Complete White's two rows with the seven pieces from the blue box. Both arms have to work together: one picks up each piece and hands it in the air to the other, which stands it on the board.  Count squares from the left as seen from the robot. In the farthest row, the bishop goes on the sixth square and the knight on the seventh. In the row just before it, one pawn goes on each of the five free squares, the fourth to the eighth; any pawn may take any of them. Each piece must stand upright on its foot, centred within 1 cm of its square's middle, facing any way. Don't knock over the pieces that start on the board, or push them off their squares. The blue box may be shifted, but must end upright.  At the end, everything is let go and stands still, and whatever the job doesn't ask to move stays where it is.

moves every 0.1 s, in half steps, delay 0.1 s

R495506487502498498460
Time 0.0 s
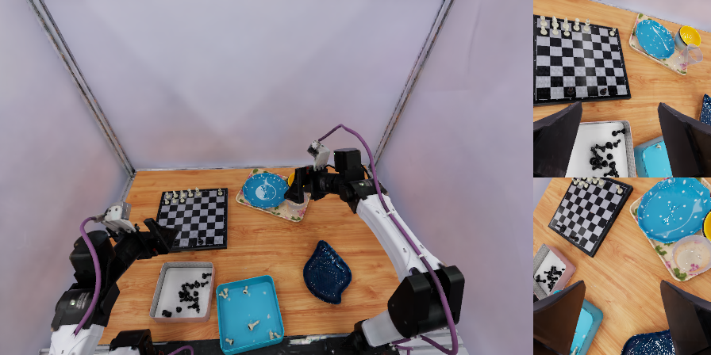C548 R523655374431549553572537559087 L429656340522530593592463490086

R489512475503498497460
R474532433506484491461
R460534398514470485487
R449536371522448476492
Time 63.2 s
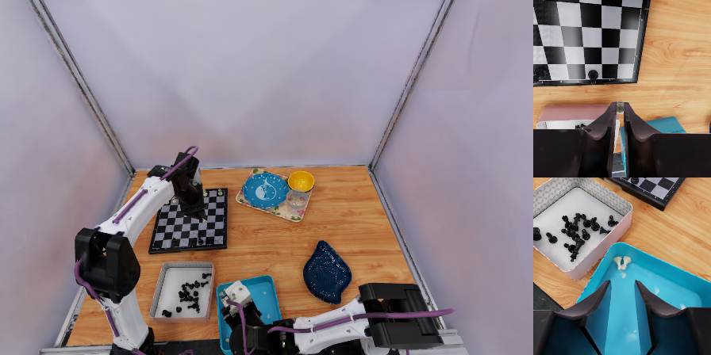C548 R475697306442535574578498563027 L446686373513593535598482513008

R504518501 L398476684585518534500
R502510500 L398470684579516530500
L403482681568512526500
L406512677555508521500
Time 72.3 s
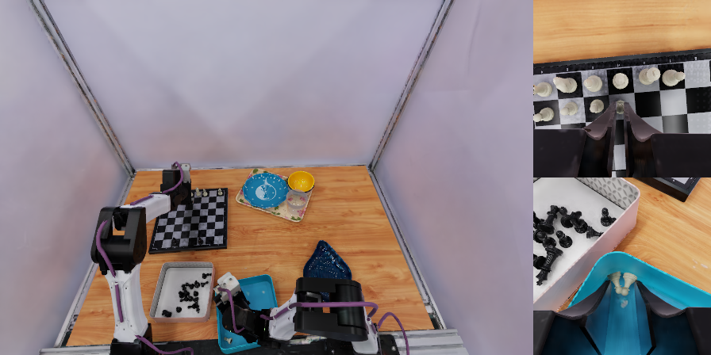C548 R466717318441536573577499563027 L421712412500566575600501499008

R500500500500500500483 L500502498498500500513
R500500500500500500488 L500502498498500500511
R500500500500500500495 L501494504
R500500500500500500495 L500488508
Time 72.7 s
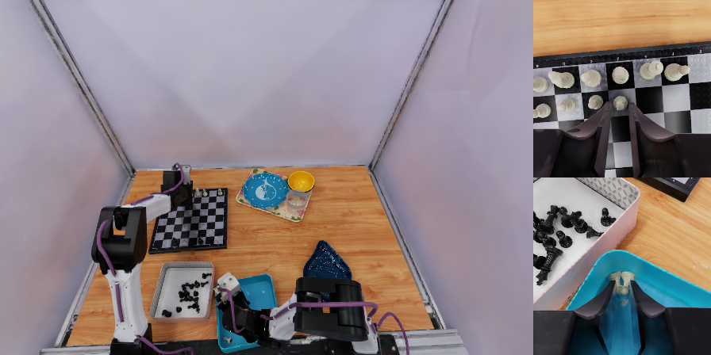C548 R466717318441536573577499563016 L421714411500568573600501499020

R500500500500500500495 L500486510506500499500
R500500500500500500505 L500486510506500499500
R502488500 L501482504502500500500
R502478500 L500478498500500500500
R504476499498500498500 L501444496
R504474499 L499410496498500500500
R521478488494502492500 L499368506504500499500
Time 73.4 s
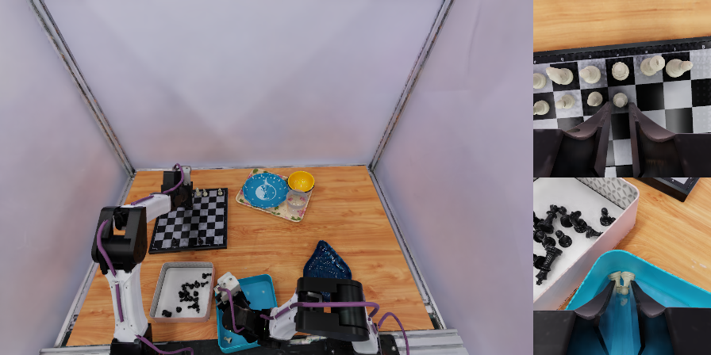C548 R466717318442536572577498563016 L420715409500570571600501499020

R536486479490502490500 L499334514510500500500
R555490467483502484500 L500342518515500499500
R570496456475502482500 L501372513515500499500
R577504452474500480500 L500422502508500500500
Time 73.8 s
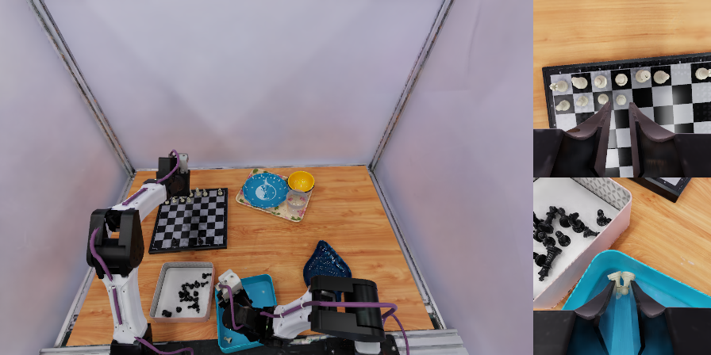C548 R470713317444540572578498562016 L420698412500568573600501499020

R576512446473500482500 L499456494
R560526452479498483500 L499464496
R548536462485498486500 L500460500
R534538475491500488500 L499456504506500499500
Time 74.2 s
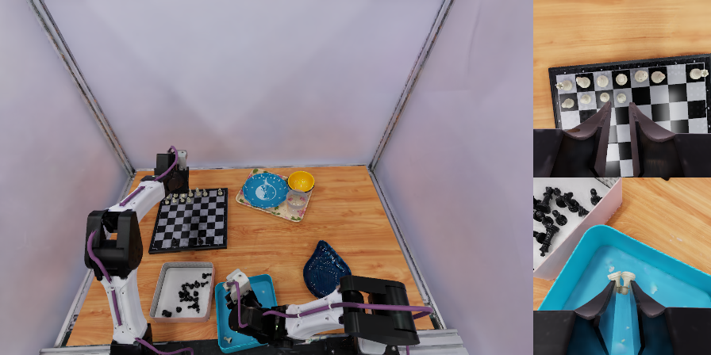C548 R477711312446549568578500563016 L420696411500569573600501499020

R527532482494500490500 L501456504508500500500
R520524484495500493500 L499456504508500500500
R518522484495500495500 L501460504508500500500
R520522486495500493514 L499470504506500499500
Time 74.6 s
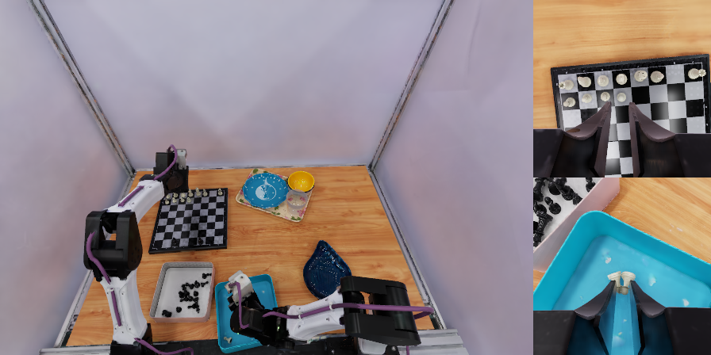C548 R479713311447552567578500562016 L420693411500568573600501499020

R518522486495500493510 L499486504
R518520486497498493508
R518520486497498493500 L500512498
R517518488497500493500 L502512498
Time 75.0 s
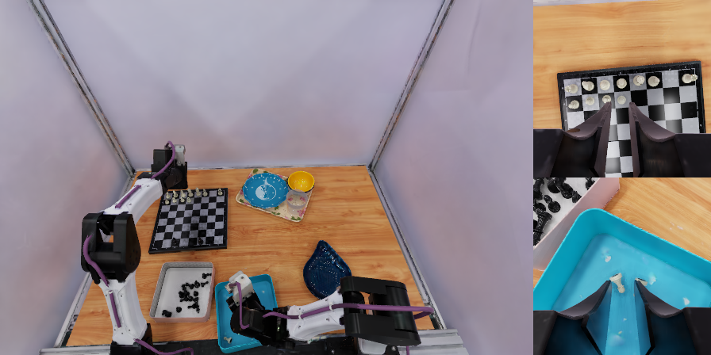C548 R479714311447552567578500562026 L420689412500566575600501499020

R510512492 L502512498
R505504497 L500512498
R511502498497502495500 L500512498
R517500498496502491500 L500512498
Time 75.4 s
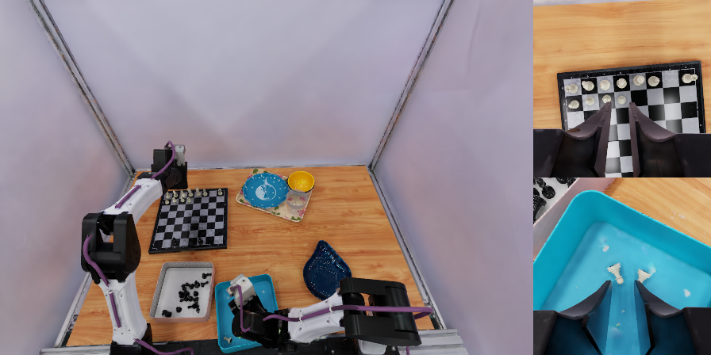C548 R481716309448555566578499563026 L420689412500566575600501499020

R519486496489506487500 L502510498
R519472496481510483500 L500510498
R513464499470518479500 L500510498
R502456500462526479500 L500510500
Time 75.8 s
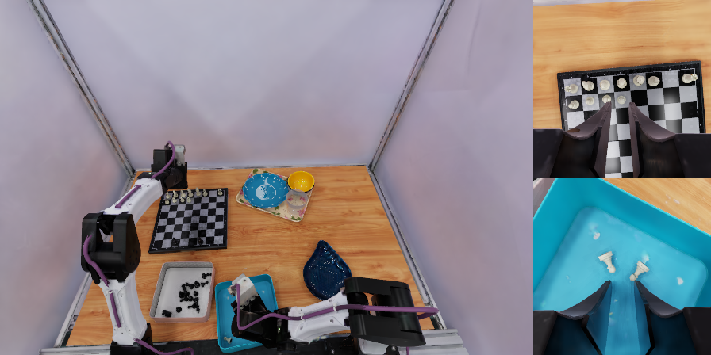C548 R484717308453561564579496561026 L420689412500566575600501499020

R502458509454534475500 L500510498
R511470513451538470500 L500510498
R513484515454534469500 L500510498
R515492516458530470500 L500510500
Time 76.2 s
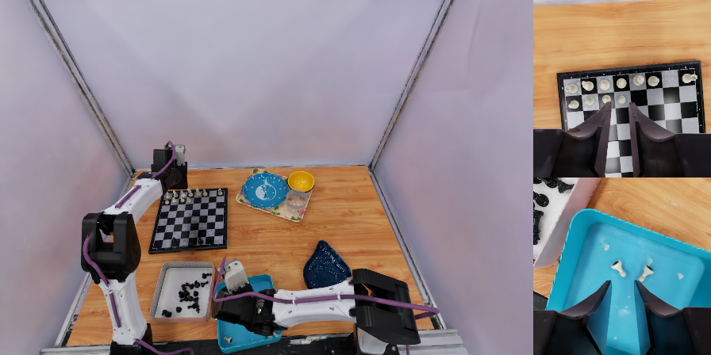C548 R480708310467576556587501549026 L421689412501566575600501499020

R511490513468522478500 L500510500
R505484515478514487500 L500510500
R506486510487508493500 L500508500
R505488507493504496500 L500506500
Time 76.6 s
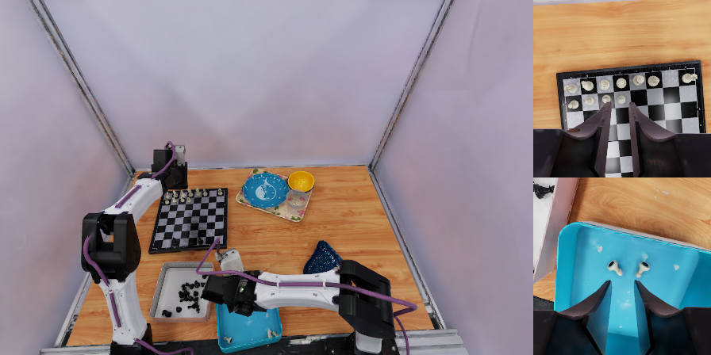C548 R480707312481586547592499540026 L421690412501566575600501498020

R501490506
R498490510
R493488511
R493488513
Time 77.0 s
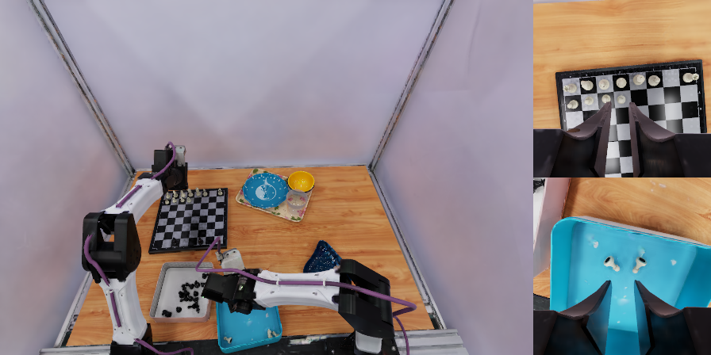C548 R481707311483588545592498539026 L421690412501566575600501498020

R493488513
R496494509
R499498504
hold
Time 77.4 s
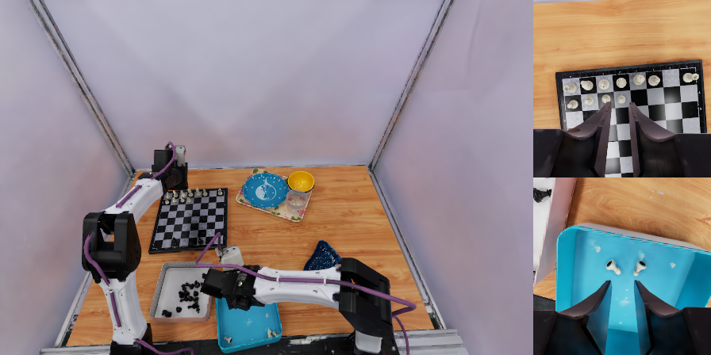C548 R480706313482588545593499538026 L421690412501566575600501498020

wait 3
R508502502502516500507
R517504506502530500507
R523504507502540500505
R526504512504544499500
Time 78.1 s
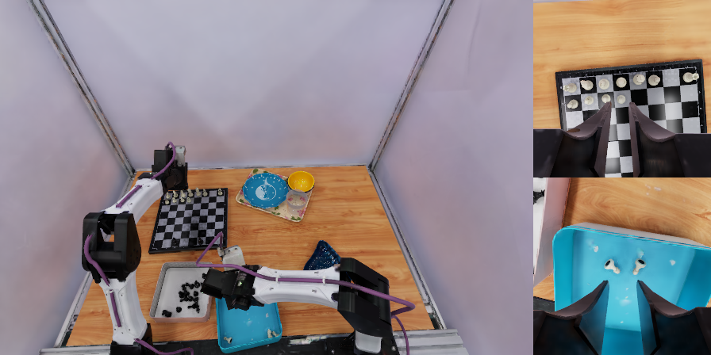C548 R481706312485588545595499532032 L421690412501566575600501498020

R526504514504544499500
R525504516506544499500
R529504517506544499500
R529504517507544497500
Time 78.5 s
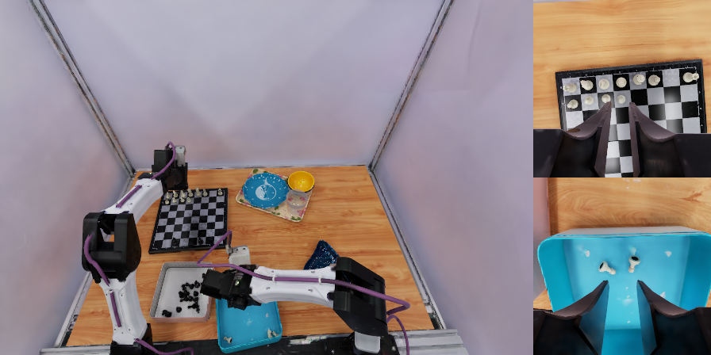C548 R483707313493589546599500515032 L421690412501566575600501498020

R522502519506540499500
R511500523508536502500
R509514525508524502500
R509526525508514500500
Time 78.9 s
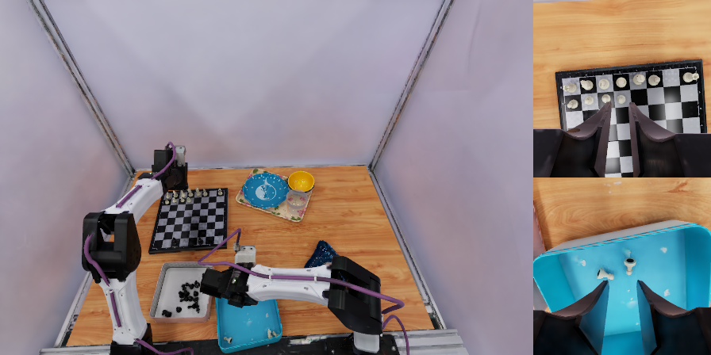C548 R484708314500589547600501498032 L421690412501566575600501498020

R510526521509508498500
R512532517507506497500
R517536516507504495500
R519534515507504495500
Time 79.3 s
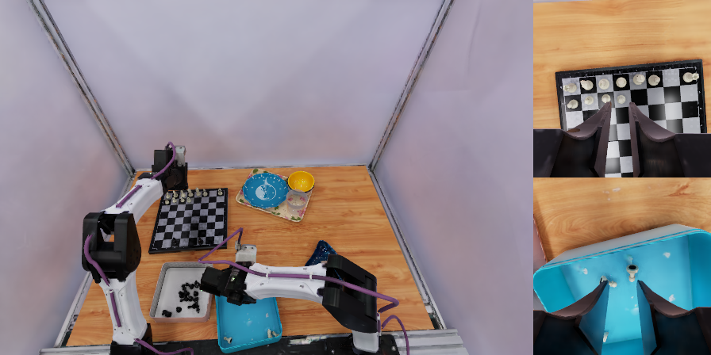C548 R484710316501588547600502495032 L421690412501566575600501499020

R520534513505504495500
R520530513505502495500
R518526510505502495500
R521528509506502493500
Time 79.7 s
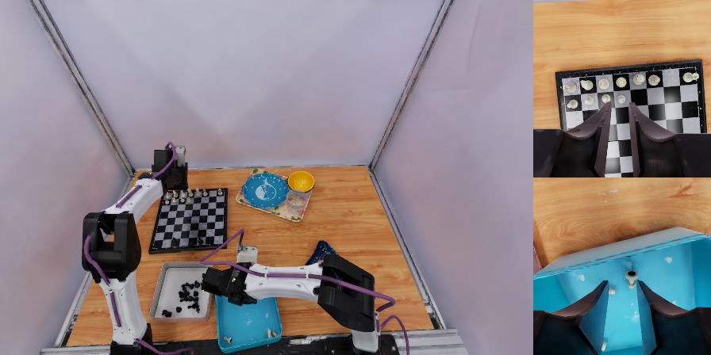C548 R484713317501588547600502494032 L421690412501566575600501499020

R519530506506502493500
R521530505506502491500
R523528505506502491500
R523522505506502493500
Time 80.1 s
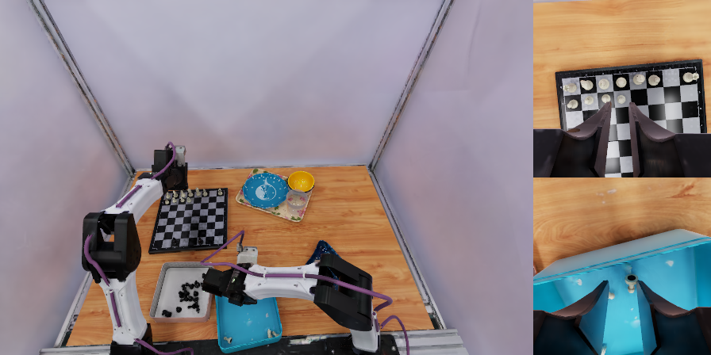C548 R484716317502588547600501494032 L421690412501566575600501499020

R521518505506502493500
R521514507505502495500
R519512506505502495500
R519512506505502495500
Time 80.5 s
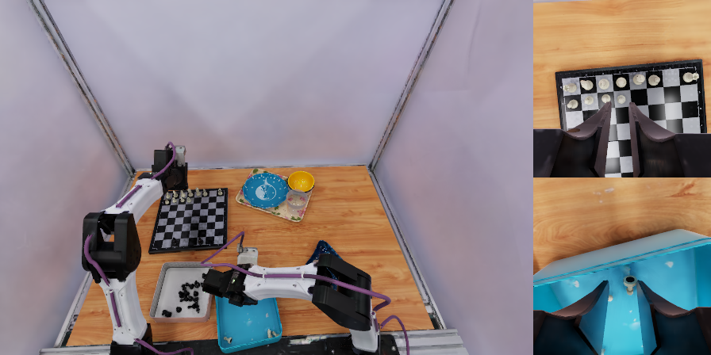C548 R485717317502588547600501494032 L421690412501566575600501499020

R519512506506502493500
R517510506505502495500
R511504507
R507504504
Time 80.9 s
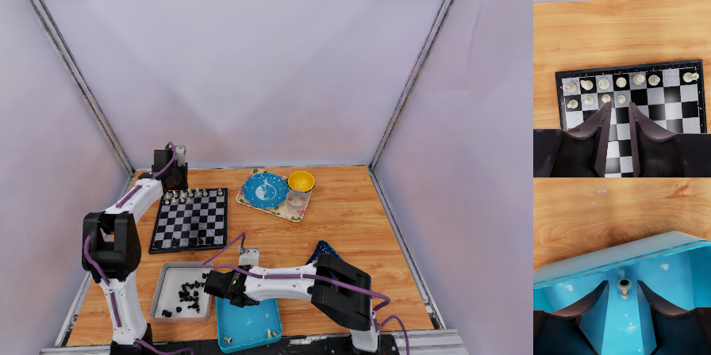C548 R486718317504588548600499493032 L421690412501566575600501499020

hold
hold
R498496500
hold
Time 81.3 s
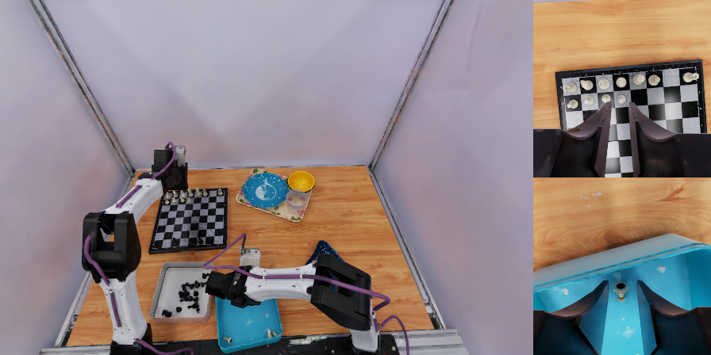C548 R487719318505587549600498493032 L421690412501566575600501499020

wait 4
R498498500500498500477
R498498500500498500477
R498498500500500500483
R498498500500500500495
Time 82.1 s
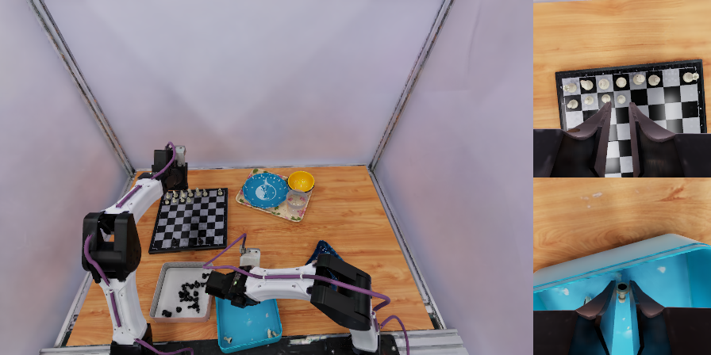C548 R487719318505587549600498493015 L421690412501566575600501499020

R498498500500498500495
R498498500500498500495
R507490497498500498504 L504498493
R514482493497500493500 L507496487502498500500
R515448487498496491500 L527494455498496500510
R513414478498492491500 L547492420496496499510
R497386477497470485500 L578482374487500493508
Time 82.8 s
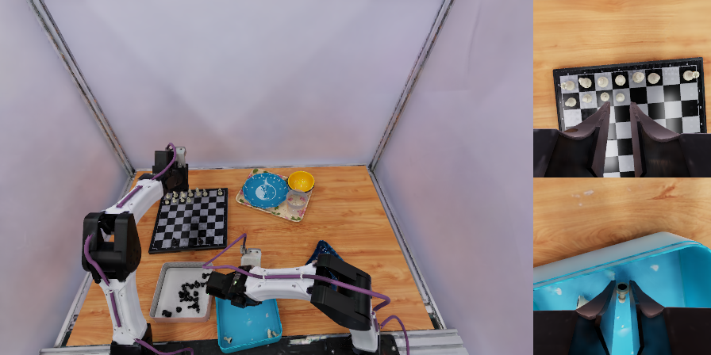C548 R489717317508587548600494493015 L422693409501568573600500499026

R489374477497448479500 L597458348482502488500
R491406475494418462500 L600446334467504482500
R501442478492398447500 L594456323452502479500
R510468482492388437500 L588472315431500480500
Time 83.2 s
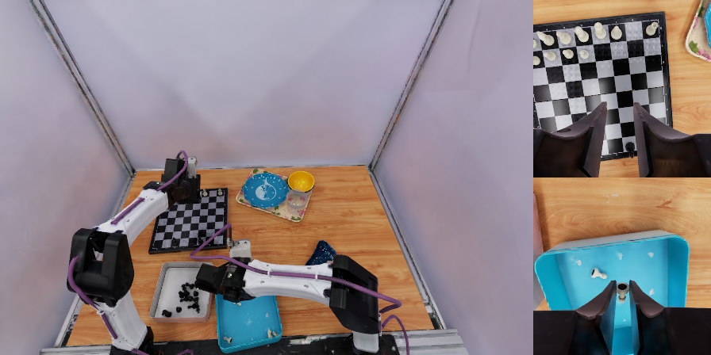C548 R486702316504587549599491508015 L436688393507573568600495495030

R507478487490382434500 L587480309418500481500
R501488488491380432500 L588468313412496488500
R499494485489378432500 L589466311409494495500
R495494487489376432500 L586474313408492510500
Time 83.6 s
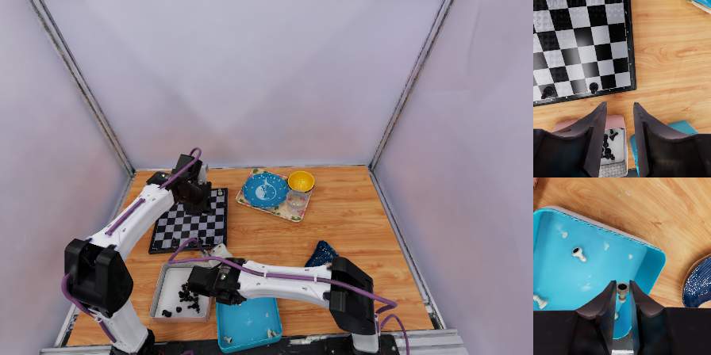C548 R487697315503587549573465559015 L453679369516589542599484497030

R491492486489376434500 L585486310409490520500
R487492485488376436500 L584488314422488525500
R485492484488376438500 L584480322436488526500
R483494484488376438500 L575486333456490523500
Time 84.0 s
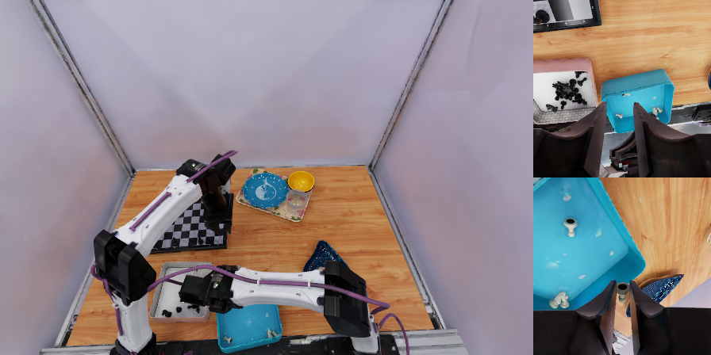C548 R487696314502588548519453586015 L471676348512599510599488501030

R483494486490376438500 L567496343467492519500
R481496483490374438500 L533524372475492519500
R484498482490374438500 L504542402477494519500
R486500480490374438500 L478536435484492517500
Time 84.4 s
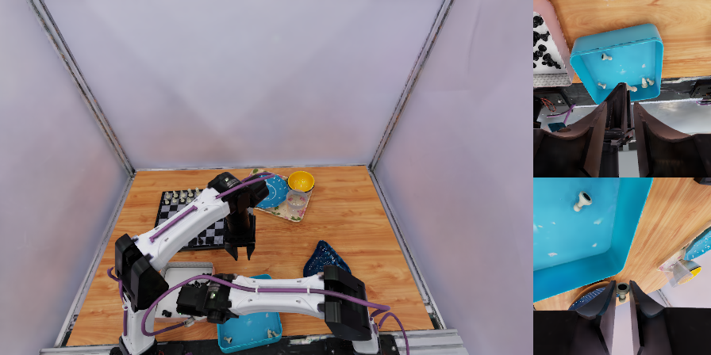C548 R485694314501588547459458581015 L485676327505600496600495500030

R488498479490374438500 L474518463491494510500
R489492477489376442500 L481500477497496503500
R485484476490378446500 L482492481
R487484475490392453500 L481490483
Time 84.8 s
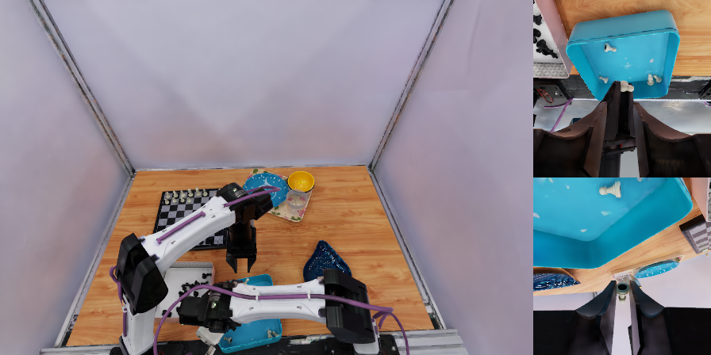C548 R484694313502589545413479545015 L484681322500600491600500503030

R490486473491406459500 L480492481
R490490473491430469500 L478492481
R494494472491450477500 L478492481
R498496475491468486500 L481492483
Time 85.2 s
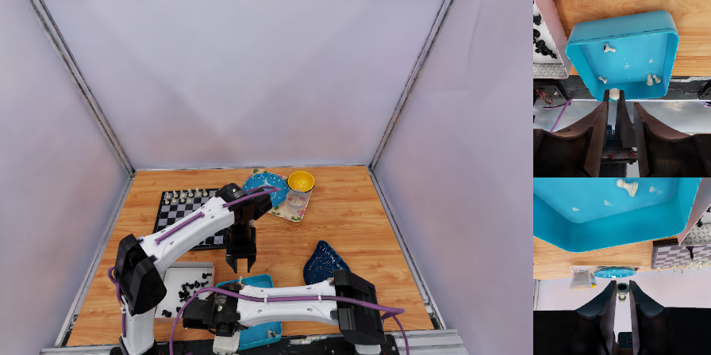C548 R482691313500590544401494511015 L484681322501600491600500504030

R500498475492480490500 L487492487
R501498478491486494500 L492498492
R501498478491490496500 L493502494
R501498480492492498500 L495504497
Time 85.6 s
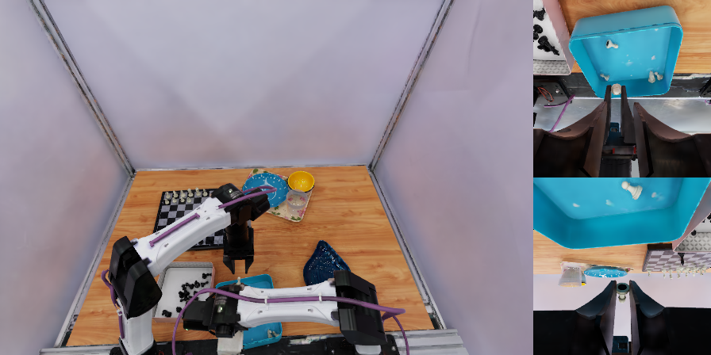C548 R482691312500590544400500501015 L482680321501600492600499504030

R501498480492492498500 L497504497
R500496482492494498500
R501496488494496499500
R501498494
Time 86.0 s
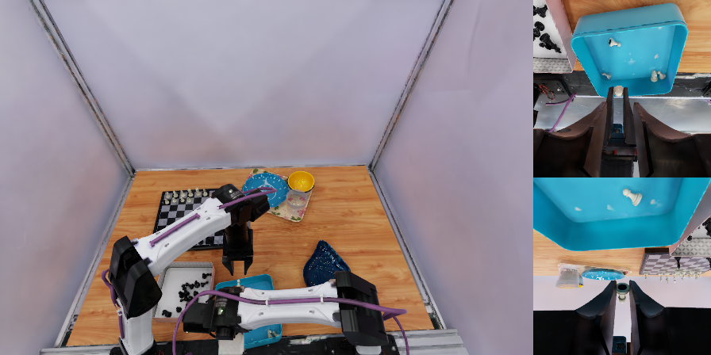C548 R482691310500591541400501498015 L482680320500600490600501504030

hold
R496496501
R496496501
R495496503
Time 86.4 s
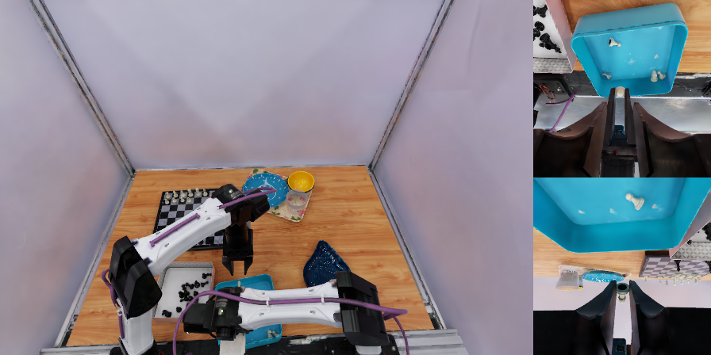C548 R482691309501592540400502497015 L482680320500600490600501504030

R497496503
R498498502
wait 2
L504514499502500498500
L505526495505498497500
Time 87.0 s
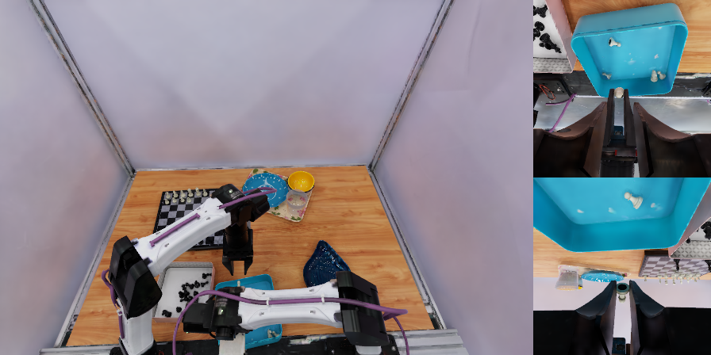C548 R482691309500592540400502497015 L482680320500600490600501504030

L505524495
L509518496508498494500
L513508497508500492500
L510506494508500494500
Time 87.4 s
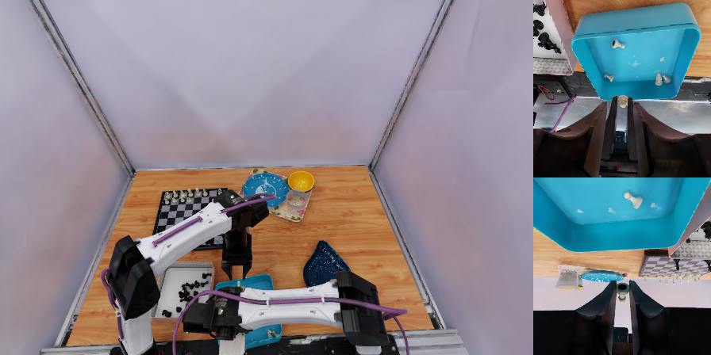C548 R482691309500592540400502497015 L480685318498599488600503505030

L508506494505500495500
L509508496505500495500
L507508495505500495500
L506506493505502497500
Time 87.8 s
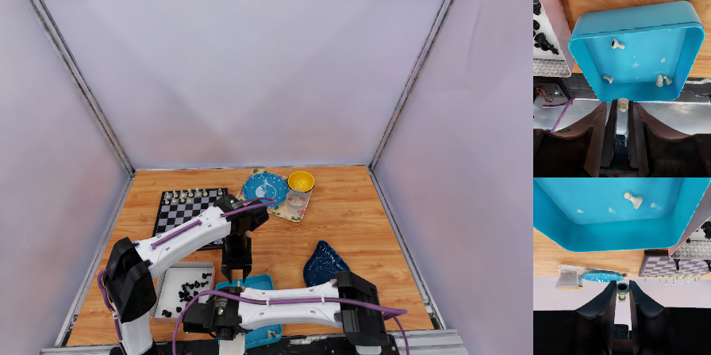C548 R482691309500592540400502497015 L480687317498599489600503505030

L506504493
L505500495
L504498499
L506496501
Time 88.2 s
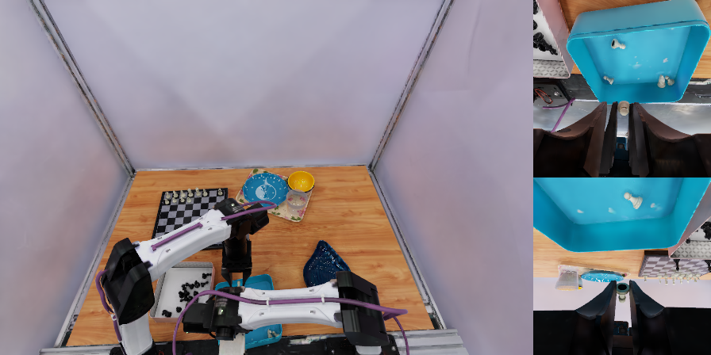C548 R482691309500592540400502497015 L480689315498599489600503504030

L504496501
L504496501
L504496501
L504496501
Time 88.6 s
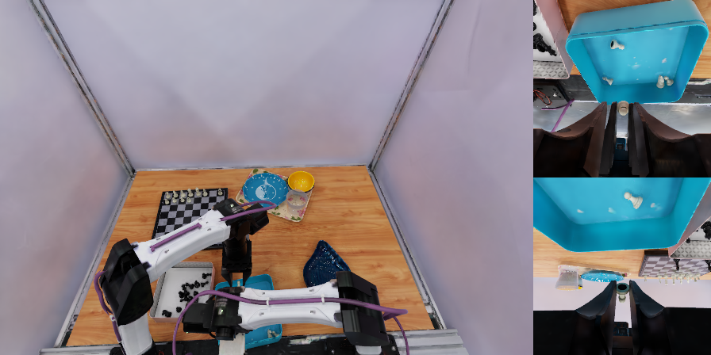C548 R482691309500592540400502497015 L480688315499599490600502504030

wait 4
L501498504
L503496507
L503496507
L503496507
L503496507498500500476
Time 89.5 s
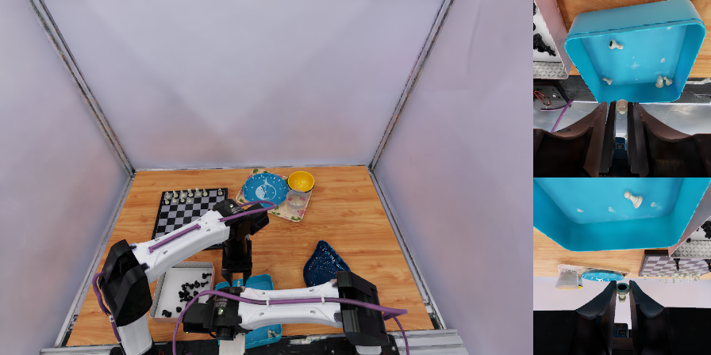C548 R482691309500592540400502497015 L481688315499600491600501504030

L503496507498500500476
L503498507498500500483
hold
R501502496 L504502501
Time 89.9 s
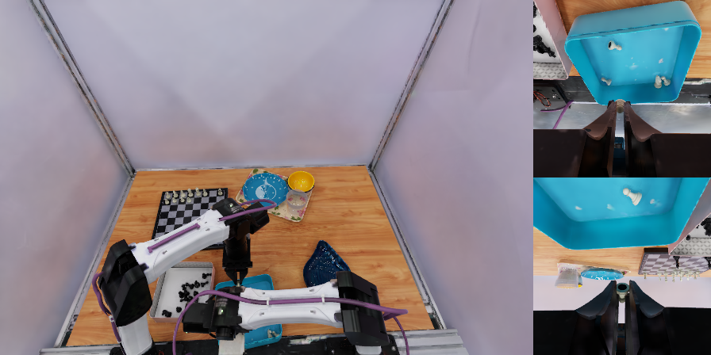C548 R481690310500591542400501497015 L481687316500600492600501504008

R501504496 L502504498
R501504496
R501504496
R501504496
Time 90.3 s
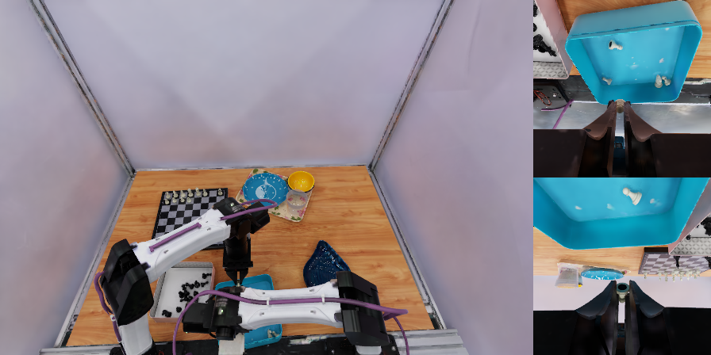C548 R481690310500591542400501497015 L481687316499600491600501504008

R500502498
hold
hold
hold
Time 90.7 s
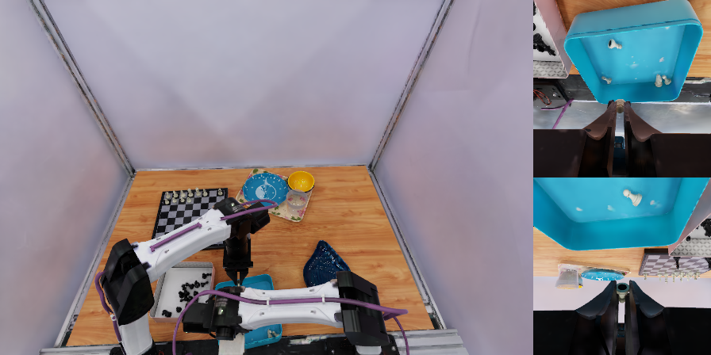C548 R482690309500591541400501497015 L481687316499600491600501504008

hold
R500502500500500500514
R500502500500498500509
R500502500500500500507
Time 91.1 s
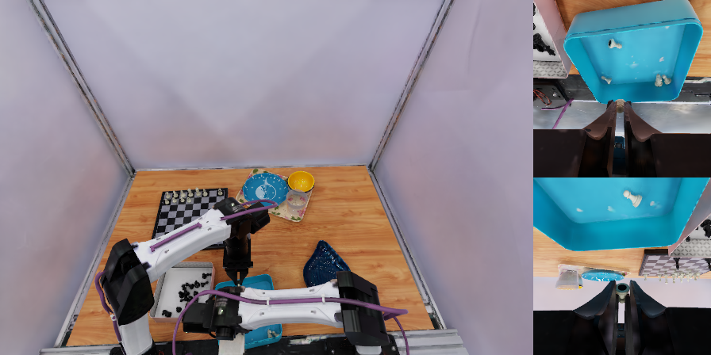C548 R482691309500592540400501497021 L481687316499600490600501503008

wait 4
L492494500499500504500
L486486499496502507500
R501494494502504502500 L482466525499504506500
R503490488499508504500 L482446551502506502500
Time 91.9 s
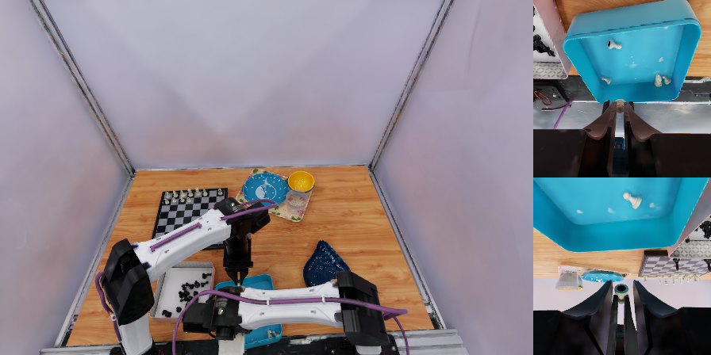C548 R482691309500592540400501497024 L481687316499600490600501503008

R499498487493530515500 L465450601511504498500
R491506486486550526500 L441466630515504499500
R490516490477574538509 L417488645524506503500
R490526491469592544509 L409502654531506507500
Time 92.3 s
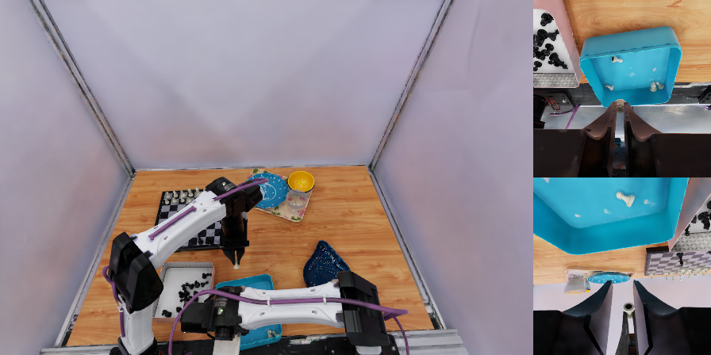C548 R481689308497592538401493509025 L477681331502600495600498504008

R491534496462602549507 L412504652541510507500
R487534501461610553500 L420500662551510503500
R484530500461612555500 L423496673559510501500
R479528495460612557500 L424494680564510500500
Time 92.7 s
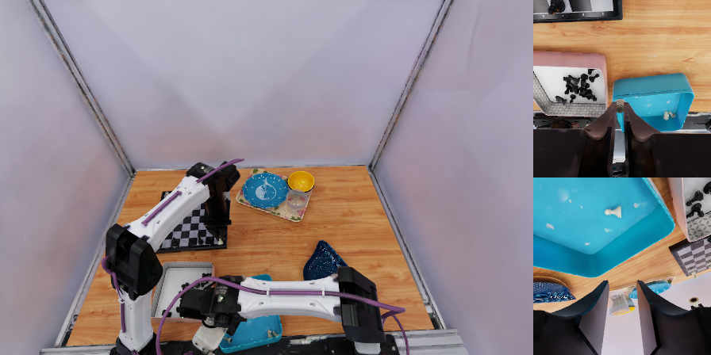C548 R481692308491596528418477552032 L463683352500600509600499504008

R477526495460610559500 L422496681567508503500
R479524495460612559500 L420498677567508503500
R482520496459612560500 L419500672563506504500
R478510497461612563500 L419492672561506504500
